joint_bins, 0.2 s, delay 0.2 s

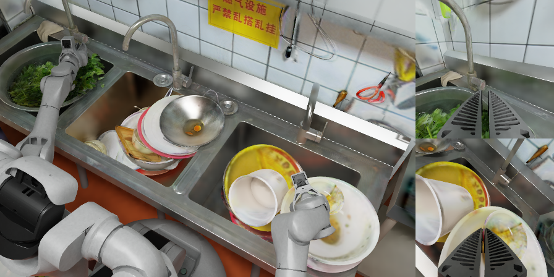R joints -109 -70 49 -128 23 -60 48, 479 -437 368, 59 11 -80, 60 -72 34, 4. L joints 50 19 -24 -80 -12 35 11, 709 678 340, 77 55 -33, 58 -82 -1, 13. Camera -174 -462 1418, 53 30 -79, 50 -86 1

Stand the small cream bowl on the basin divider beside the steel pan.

143 133 110 114 138 134 107 0 149 110 135 93 129 132 143 80
